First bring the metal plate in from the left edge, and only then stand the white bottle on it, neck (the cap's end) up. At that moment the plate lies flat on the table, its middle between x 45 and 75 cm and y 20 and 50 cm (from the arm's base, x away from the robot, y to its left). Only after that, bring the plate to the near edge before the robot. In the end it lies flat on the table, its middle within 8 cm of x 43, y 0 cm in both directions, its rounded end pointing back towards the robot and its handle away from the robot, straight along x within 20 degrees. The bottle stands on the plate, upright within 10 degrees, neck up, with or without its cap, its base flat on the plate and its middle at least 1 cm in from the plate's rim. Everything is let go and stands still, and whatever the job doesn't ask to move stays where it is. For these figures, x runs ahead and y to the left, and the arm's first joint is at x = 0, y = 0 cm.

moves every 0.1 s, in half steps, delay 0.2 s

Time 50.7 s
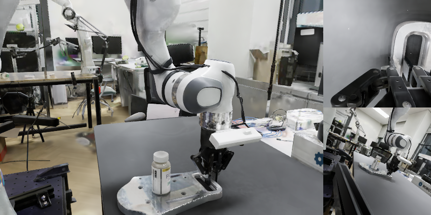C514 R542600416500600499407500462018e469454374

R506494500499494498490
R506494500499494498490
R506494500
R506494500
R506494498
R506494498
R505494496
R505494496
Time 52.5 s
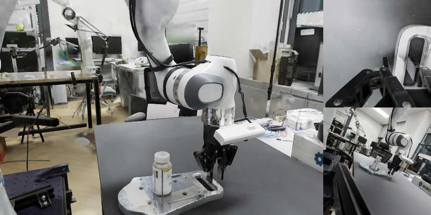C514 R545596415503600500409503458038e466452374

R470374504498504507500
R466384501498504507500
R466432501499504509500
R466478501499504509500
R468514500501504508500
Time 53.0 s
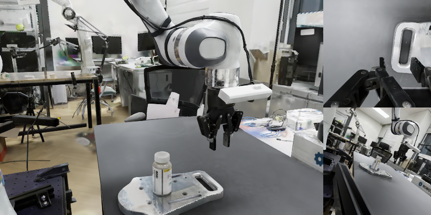C514 R547570416504600499409503459044e455442372

R471532501501504508500
R473534501501504508500
R478530503501504508500
R483524506502504506500
R492518507
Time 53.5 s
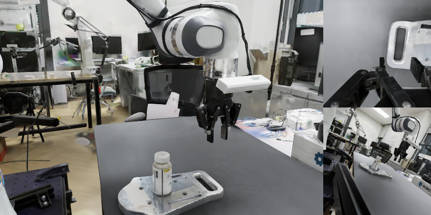C514 R544567415503600499409502459044e451439371

R498510505
R503504503
R505500502
R505498502
R506498504
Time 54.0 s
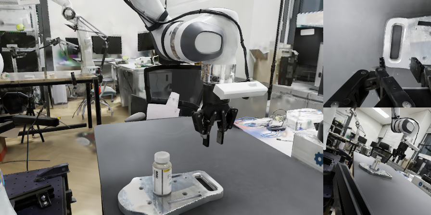C514 R542570415500600499409500459044e452440371

R505498502
R505498502
R504498501
hold
hold
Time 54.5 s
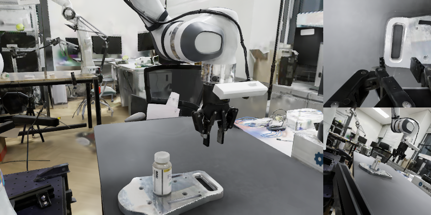C514 R542570416500600500408500460044e452440371

hold
hold
hold
hold
hold
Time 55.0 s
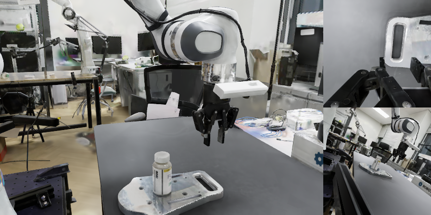C514 R542569416501600500408501460044e452440371

hold
hold
hold
hold
hold
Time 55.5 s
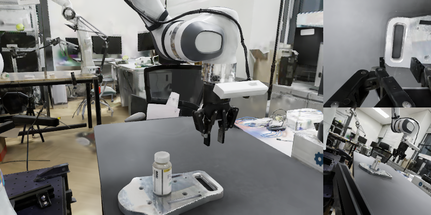C514 R542569416501600500408501460044e452440371

done
